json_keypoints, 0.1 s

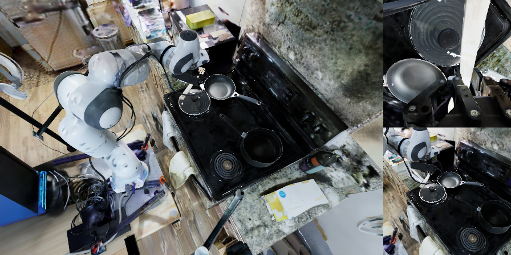R 504 257 249, 14 13 -98, -62 78 2, 26. Camera 178 -382 1045, 21 41 -89, 90 -45 0
{"arm": {"points": [488.0, 241.0, 366.9, 518.5, 239.2, 248.6, 490.2, 274.9, 249.5]}}

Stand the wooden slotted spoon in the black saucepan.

{"arm": {"points": [486.8, 199.7, 378.2, 505.0, 203.1, 259.2, 493.6, 219.6, 259.6]}}
